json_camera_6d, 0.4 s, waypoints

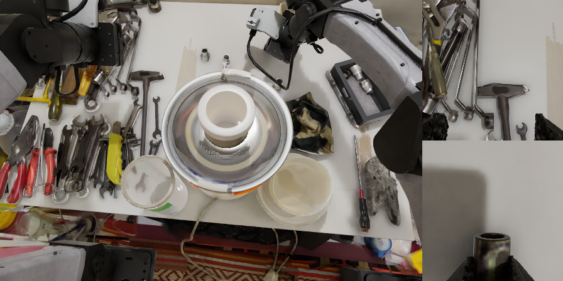R 159 -238 688, -18 -5 98, 40 -91 2, 22. L -195 -183 511, 9 -33 94, 99 7 -8, 56. Camera 600, -4 -33 -94
{"right": {"position": [0.159, -0.238, 0.688], "rotation": [-0.898, -0.401, -0.181, 0.403, -0.915, 0.025], "gripper": 0.022}, "left": {"position": [-0.195, -0.183, 0.511], "rotation": [0.040, -0.940, -0.338, 0.995, 0.070, -0.075], "gripper": 0.056}}

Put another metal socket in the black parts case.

{"right": {"position": [0.215, -0.238, 0.611], "rotation": [-0.966, -0.221, -0.136, 0.220, -0.975, 0.021], "gripper": 0.016}, "left": {"position": [-0.195, -0.183, 0.511], "rotation": [0.040, -0.941, -0.337, 0.995, 0.070, -0.075], "gripper": 0.056}}
